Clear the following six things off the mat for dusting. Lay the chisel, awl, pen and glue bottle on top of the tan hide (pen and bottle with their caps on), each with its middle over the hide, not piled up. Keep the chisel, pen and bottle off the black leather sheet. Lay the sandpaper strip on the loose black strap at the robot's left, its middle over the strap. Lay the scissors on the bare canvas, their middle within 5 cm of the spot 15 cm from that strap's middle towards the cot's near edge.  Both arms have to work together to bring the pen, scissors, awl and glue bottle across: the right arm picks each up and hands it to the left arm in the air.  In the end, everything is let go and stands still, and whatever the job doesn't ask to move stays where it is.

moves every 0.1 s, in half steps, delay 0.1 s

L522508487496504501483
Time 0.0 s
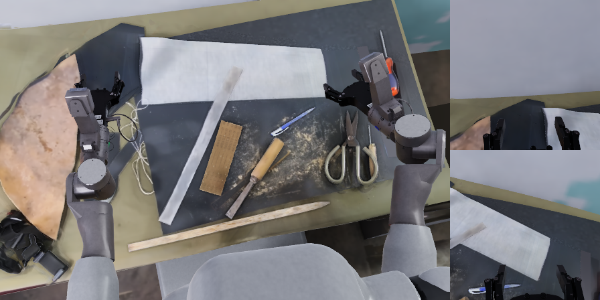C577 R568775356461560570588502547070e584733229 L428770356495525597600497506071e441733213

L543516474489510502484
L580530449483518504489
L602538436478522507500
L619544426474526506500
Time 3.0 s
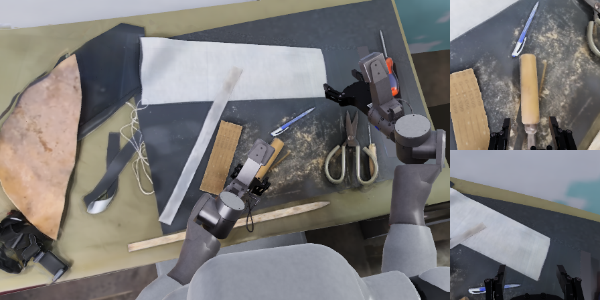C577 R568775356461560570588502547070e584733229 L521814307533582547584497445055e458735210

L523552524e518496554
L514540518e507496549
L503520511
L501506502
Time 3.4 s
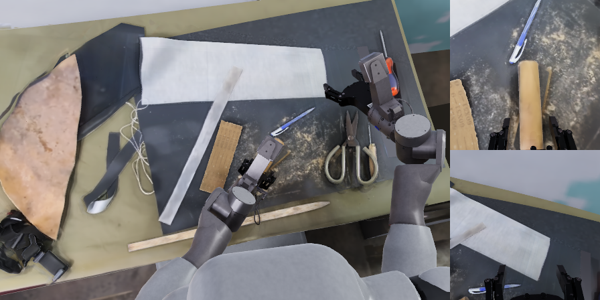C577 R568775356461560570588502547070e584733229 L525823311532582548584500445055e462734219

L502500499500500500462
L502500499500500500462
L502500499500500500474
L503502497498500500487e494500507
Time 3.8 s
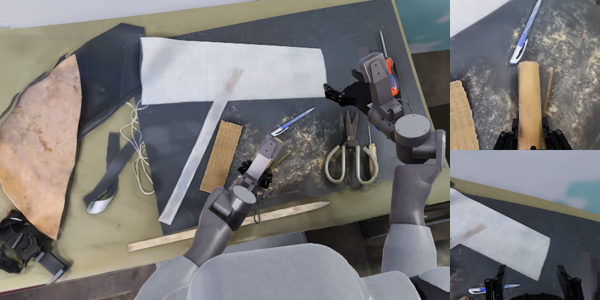C577 R568775356461560570588502547070e584733229 L525823312531582548584501445030e462734220

L503502497498500500486e494500507
L498502500500502502486
L496502501
hold
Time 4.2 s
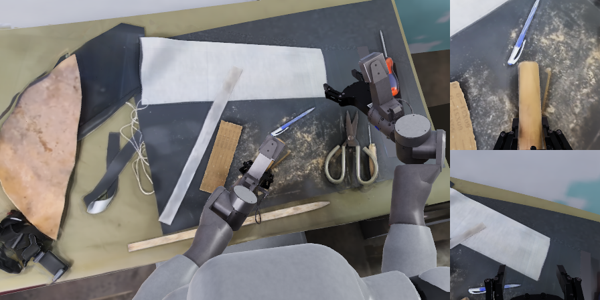C577 R568775356461560570588502547070e584733229 L526823312532582548583500445030e462734220

hold
hold
hold
hold
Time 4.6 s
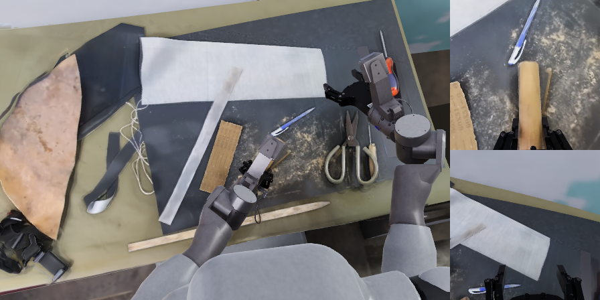C577 R568775356461560570588502547070e584733229 L526823312532582548583500445030e462734220

L499474498
L499446498
L481410504503498497490
L457392506503494497490
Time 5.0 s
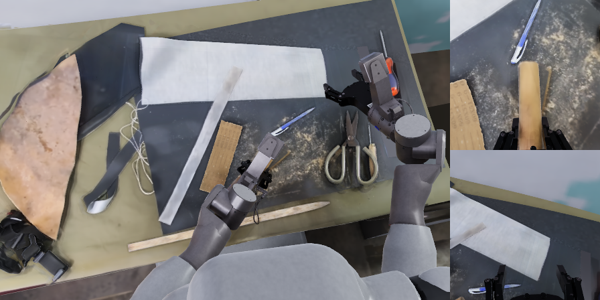C577 R568775356461560570588502547070e584733229 L524817311530583547583500445030e459735218

L412420505505490497490
L389450506505486497490e420494466
L366476500500484500490e417490468
L367476507502486500490
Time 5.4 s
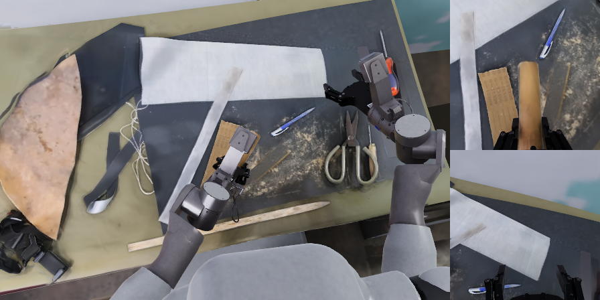C577 R568775356461560570588502547070e584733229 L505805311528582550587500451030e446734211

L369478505502484499490
L368480503502484499490
L370482503502484499490
L367482505502484500490
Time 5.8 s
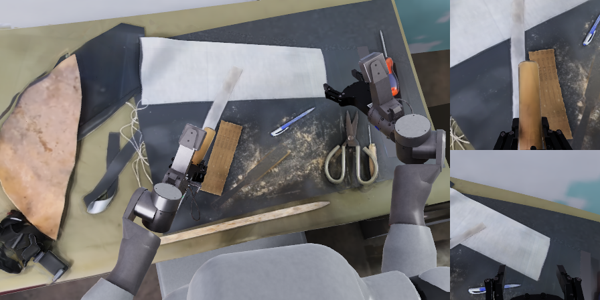C577 R568775356461560570588502547070e584733229 L479801312522582553592500461030e433731204

L367486505502486500490
L367486505502486500490
L365490504502484500490
L365490504502484500490
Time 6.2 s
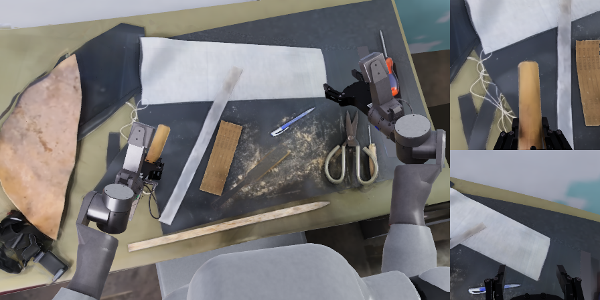C577 R568775356461560570588502547070e584733229 L452799312517582555596500471030e423726200

L364494502502484500490
L364496502502484500490
L364498502502484500490
L364498502502484500490
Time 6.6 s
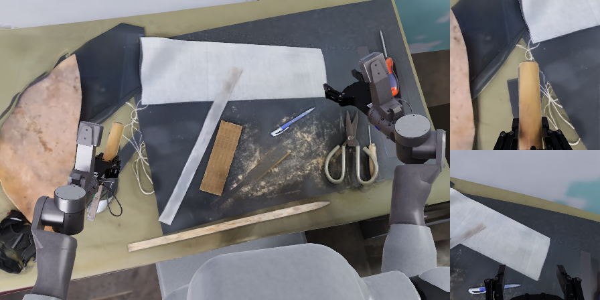C577 R568775356461560570588502547070e584733229 L426798313511581557598500481030e415721197

L366498502502484500490
L369496505502486500490
L398494506502488500490
L424494506501492502490
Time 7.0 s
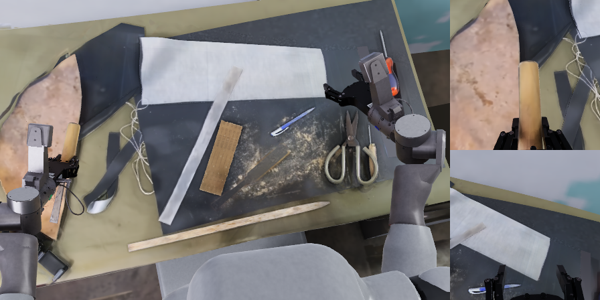C577 R568775356461560570588502547070e584733229 L400799312505581558600500491030e410717198

L468494507
L488494505
L502496507
L503496505
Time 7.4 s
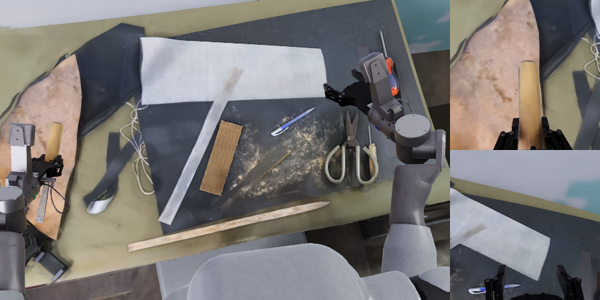C577 R568775356461560570588502547070e584733229 L393799313503581558600501494030e409716200

L503496505
L503496503
L501498502
hold
hold
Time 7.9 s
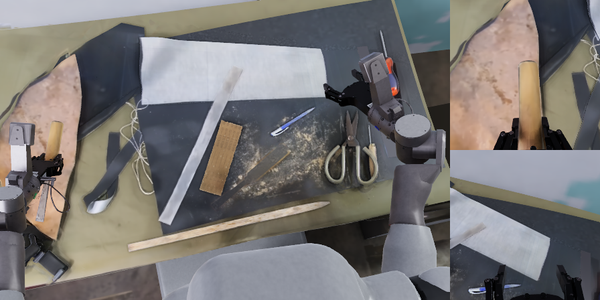C577 R568775356461560570588502547070e584733229 L393798313503581559600501494030e409716200

hold
L500530502
L497558503498500500490
L500574500
L499568504496500499490
L500554502
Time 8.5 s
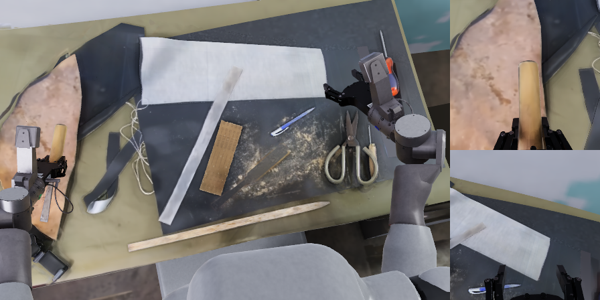C577 R568775356461560570588502547070e584733229 L393809314503581558600501493030e411718204

L500540502
L500522502
L502508500
L501500502500500500515
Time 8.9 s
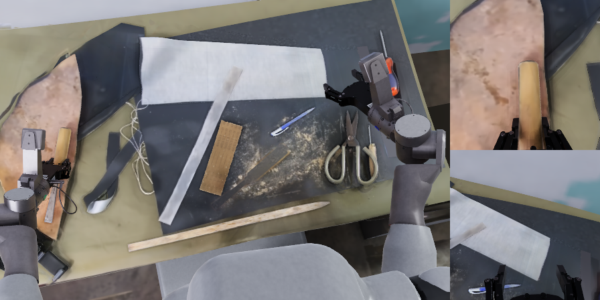C577 R568775356461560570588502547070e584733229 L393815314504582557600500494030e413720208

L500500502500500500515
L500500500500500500512
hold
hold
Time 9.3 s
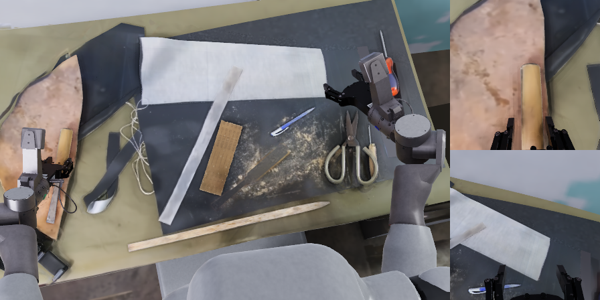C577 R568775356461560570588502547070e584733229 L393815314503582557600500494044e413720208

hold
L501472494
L501444488
L531420491502502500526
L567416494501504502526
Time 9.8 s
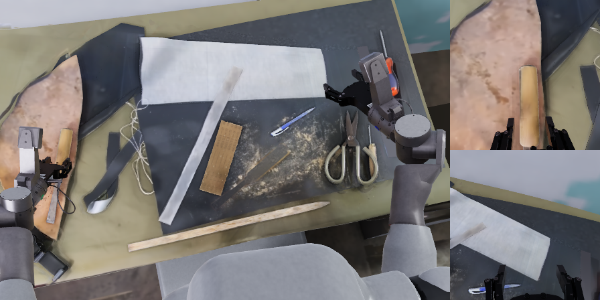C577 R568775356461560570588502547070e584733229 L394808313504582557600500494048e412719204

L612446505502508500517
L631476513504510501500
L644496516502510499500
L646498517502510499500
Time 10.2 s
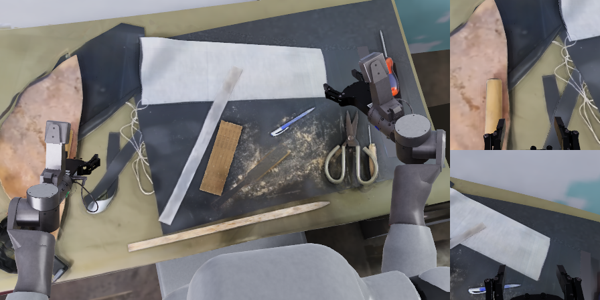C577 R568775356461560570588502547070e584733229 L414799314505581558599502489069e415720199

L644496518502510500500
L645498521502510500500
L645500523504510499500
L645502523504510499500
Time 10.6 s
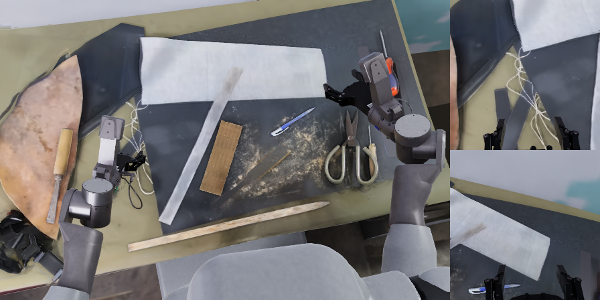C577 R568775356461560570588502547070e584733229 L442799318508581558599503483069e425727201

L643506520502510500500
L643510520502510500500
L641514520502510500500
L641516520502510500500
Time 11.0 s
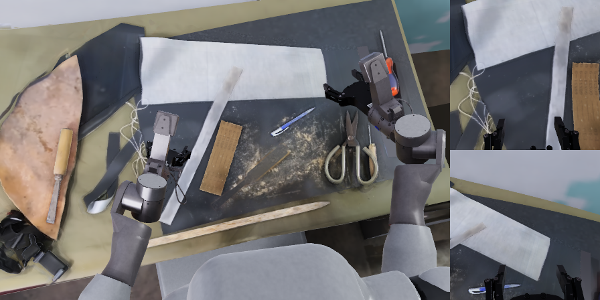C577 R568775356461560570588502547070e584733229 L470801321511580559597504477069e439732207

L639518521502510500500
L636520523502510500500
L600530528
L564536532
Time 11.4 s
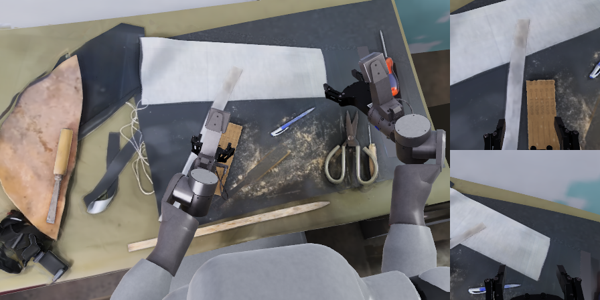C577 R568775356461560570588502547070e584733229 L496805326514579560595505471069e452735215

L521526522
L506508508
L497500503
hold
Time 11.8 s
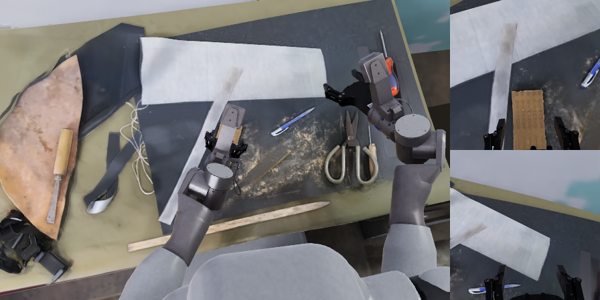C577 R568775356461560570588502547070e584733229 L502809329514579559595505470069e458734221

hold
L502520517
L505540532
L509552541
L508554543
L506544534e510482562
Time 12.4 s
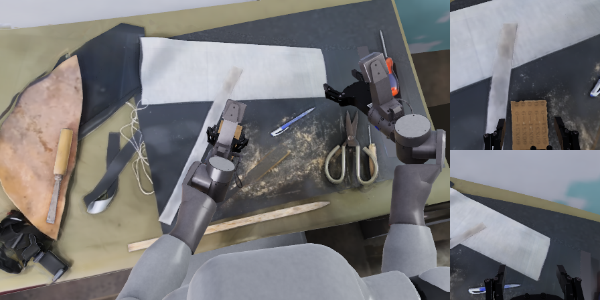C577 R568775356461560570588502547070e584733229 L503817335514579560595505470069e460733228

L503530523e502484552
L498518518
L501512513
L503506505
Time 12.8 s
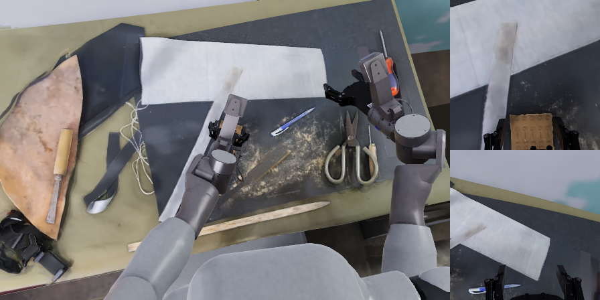C577 R568775356461560570588502547070e584733229 L504823339514579560595506470069e462730237

hold
L502500500500500498476
L502500500500500498476
L500500500500498500484
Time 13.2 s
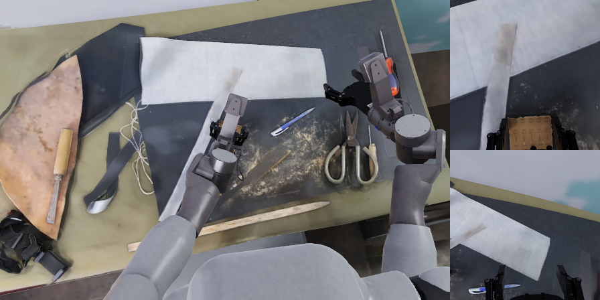C577 R568775356461560570588502547070e584733229 L504823340514579560595505470061e463730238

L498500500500498500486e490498506
L500500498500500500487e490498506
L496500501501502502487
hold
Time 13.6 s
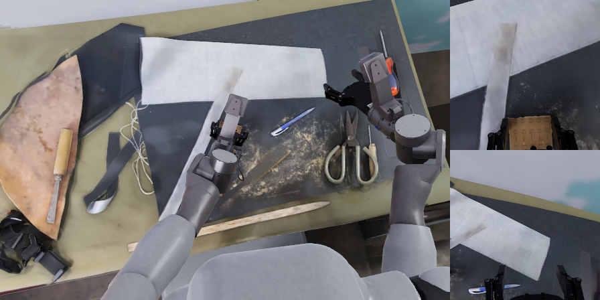C577 R568775356461560570588502547070e584733229 L504823340514579560595506471060e462729239

hold
hold
hold
hold
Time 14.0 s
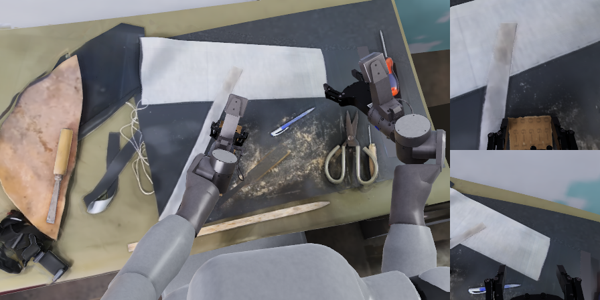C577 R568775356461560570588502547070e584733229 L504823340514579560595505471060e462729239

hold
hold
R507510481498506500492 L498470501
R511518464496510501492 L500442502
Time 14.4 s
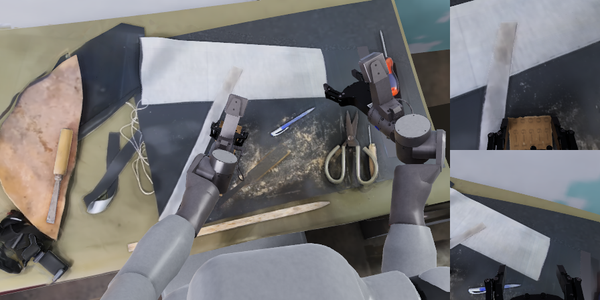C577 R568775356462560570589502546069e583732228 L504822340514579560595506471060e461730238

R518536432490518500494 L476414498
R527544414488524499500 L449402492500502498490
R527552397487528501500e478476404 L401430490498504500490e397502467
R530554392487530501500e484468404 L381460490498506500490e389490475
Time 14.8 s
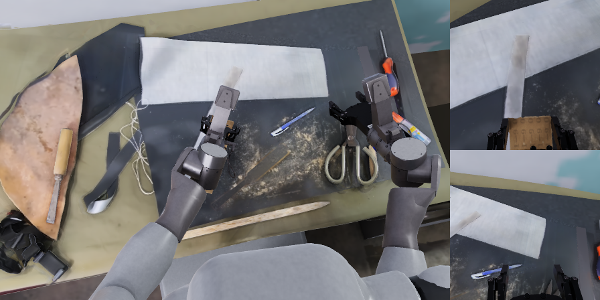C577 R573781343472564571594504533063e578731217 L497807339515580559595505470060e450731232

R527558387485528501500 L359484488497506503490
R527554389485528501500 L363488487497506503490
R528552392485528501500e477460426 L359496488497506503490
R530552392485530501500e487456433 L359500488497506503490
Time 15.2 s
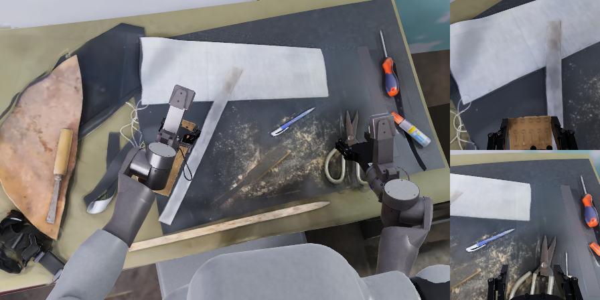C577 R579792323487570570599506512062e572724200 L471804336517581556594504465060e430728227

R527556396485526501500 L361504489497506503490
R525558399487524501500 L365508490497506503490
R519558439492516500500 L387510489
R512556476496506501500e537500501 L412508491497502503490
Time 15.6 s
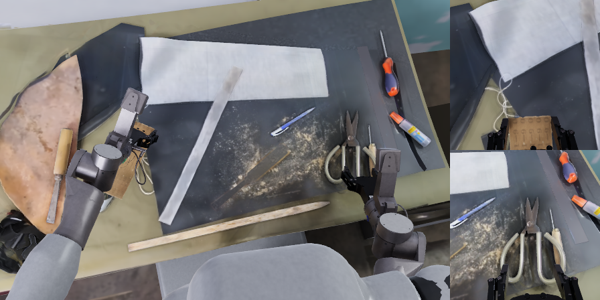C577 R585802305499576566600506495062e569718191 L445805333518582553592505461060e415721224

R504530501e546504507 L460504496
R500510498 L484500500
R499502498
hold
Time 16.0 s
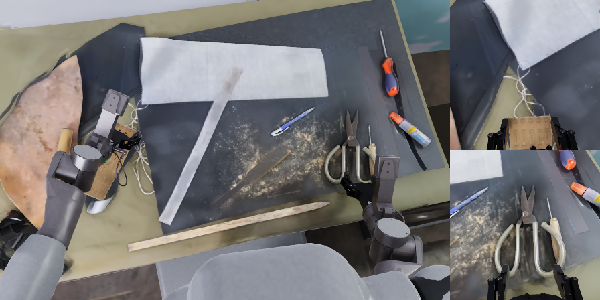C577 R586807303499576565600507493062e573718191 L436806332518583553592506460060e411718224

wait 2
R498522516 L502516499
R496544534 L502532499
R493556554e535538560 L502546499
R494560560e543538568 L502548500
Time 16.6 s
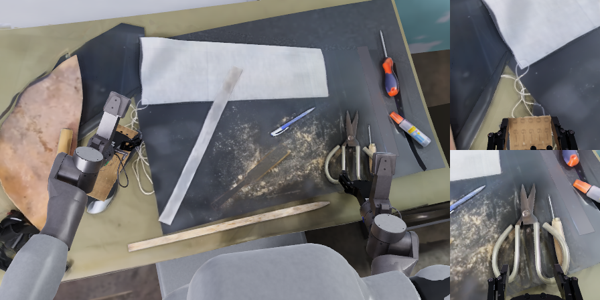C577 R585813307500576565599507492062e574721195 L437810332518583553591506460060e413719225

R495548548 L502538500
R496534534 L500528500
R499520522 L501522502
R499512514e528504519 L500522502
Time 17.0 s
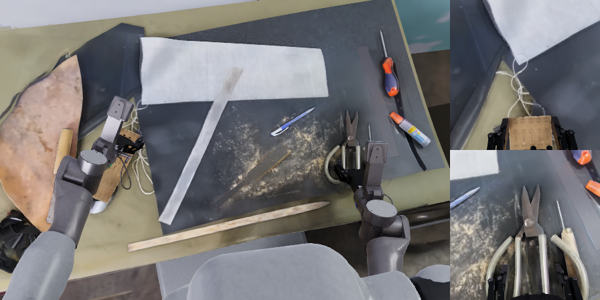C577 R585822315499576565600507493062e579726205 L437817332518583552591505460060e416721227

R499508506e528500511 L502514500
R497508497 L500504500
R497506495498500501469 L500500502500500500514
R497506495498500501469 L500500502500500500511
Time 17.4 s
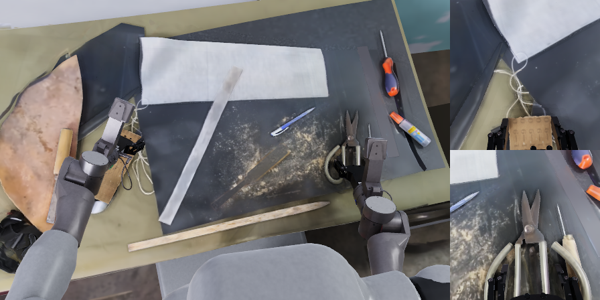C577 R585822317500575566600507493058e582727207 L437819332518583552591505460060e417721228

R495506495498500501479 L501500502500500500509
R498506493498500501489e510498500
R498506493498500501489e510498500
R498506493496498499489
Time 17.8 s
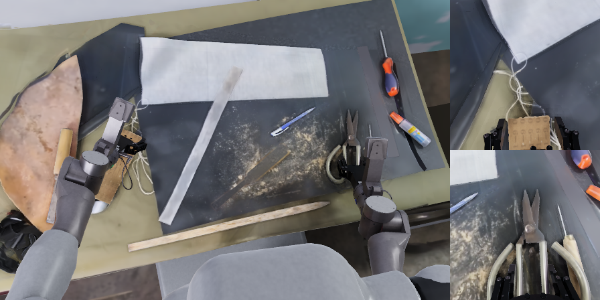C577 R585822317500576566599507492043e583727207 L437819332518583552591505460069e417721228

R498506493
R498506493
R498506493
R498506493
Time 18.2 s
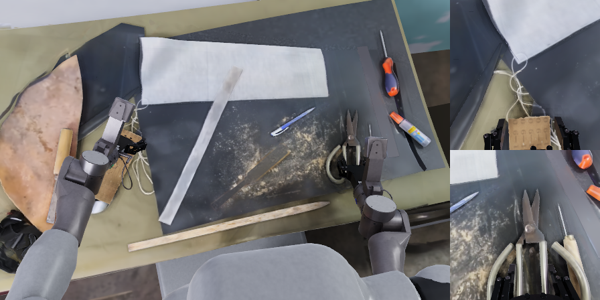C577 R585822317500576565600507493043e583726207 L437819332518583552591505460069e417721228

R498506493
R498506493
R498506493
R498506493
R498506493
R498478493 L499480496
R498450493 L498462493
R470412505503496503490 L502434490
R445394515505494505490 L512418486
R401420519508486510490e513488487 L546422497495484495487
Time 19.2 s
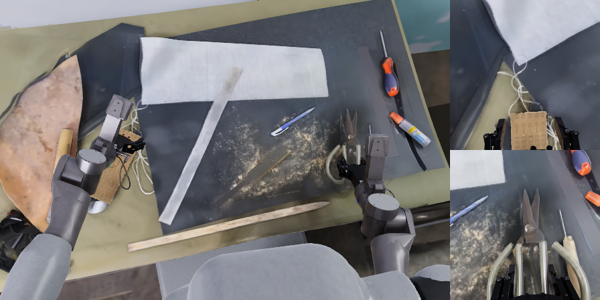C577 R581812316498577563600507495043e584724203 L438810331518584552592505460069e415720225

R375452523509478513490e517500506 L573436503490468489487
R362476518507472512490 L606450511488462483491
R362476524509474513490 L608458512488460483500
R361476528509476514490 L610462514488460483500
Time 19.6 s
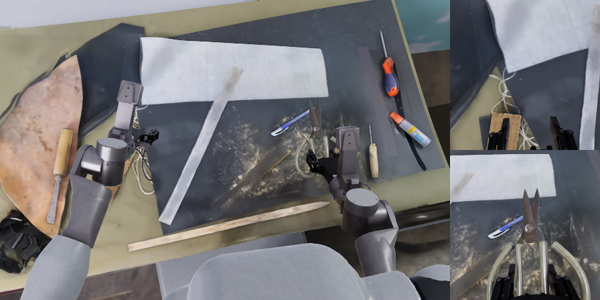C577 R557804319482574565598515510043e585724203 L451798332511587548598498482057e424725224

R362478526507476514490 L610464512486460480500
R362478526509476514490e493522548 L608464514486458480500
R362476526509476514490e493522554 L606466511486458480500e649504532
R366478525507474512490 L609470510484458480500e622488538
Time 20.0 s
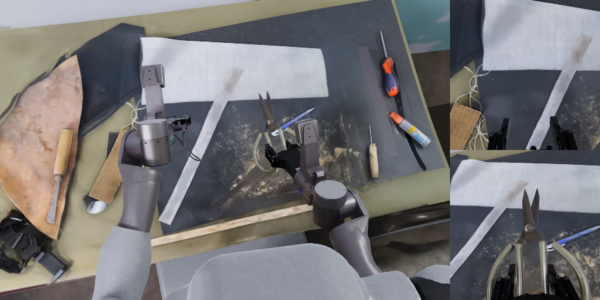C577 R530801323464569563593524527043e582728210 L471791335507590543598487512057e452733229

R366476527509476513490 L601470514485460484500
R393480524508482510490 L592482520491470487500
R417482519506486510490 L570502523493480494500
R459488515505492505490e503506532 L546530522494490499500e479480553
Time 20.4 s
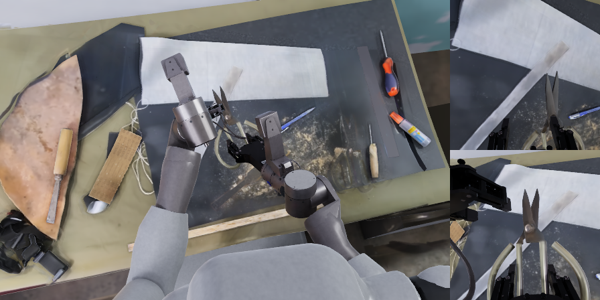C577 R507798325450563559586530541043e579732219 L491787337507593536590479538057e466729238

R483490510e513502522 L527544525
R500494508 L507550520
R499492506 L506546516
R499492506 L506526508e483490520
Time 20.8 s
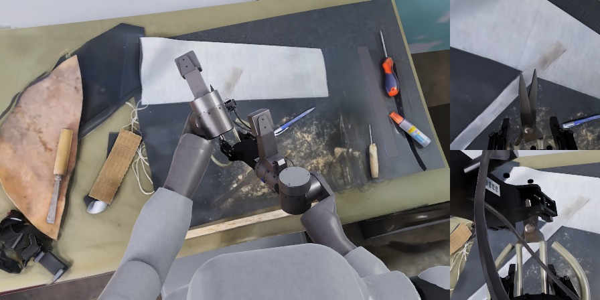C577 R503798326448562558585530544043e580732223 L496795342506594535589479541057e464726246

R499492506 L500508502e483496512
R499492506 L491500504501500502460
R499494504 L494500501502500500460
R500496502e510500509 L496500501500500500467
